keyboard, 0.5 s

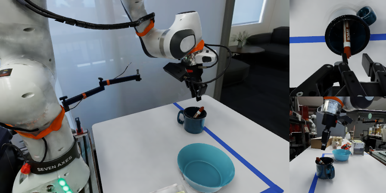R 208 345 645, 20 98 9, -33 -2 95, 31. Camera 515, -3 46 89, 100 6 0

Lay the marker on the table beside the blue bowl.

> d3 f16 w1 x1
